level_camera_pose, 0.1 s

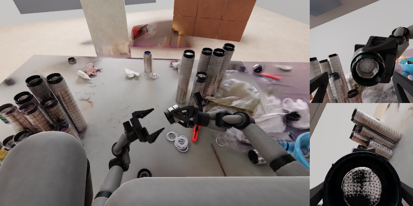R 73 481 396, -98 0 20, 9 90 43, 67. L 5 486 376, 84 -45 30, 45 29 -84, 88. Base. Camera 771, 0 72 69, 100 0 0
R518620349402500520509590543067 L501621344584455530545529416088 B500500500

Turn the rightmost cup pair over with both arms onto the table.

R518618350402498520506591541050 L501621345584455530546531417088
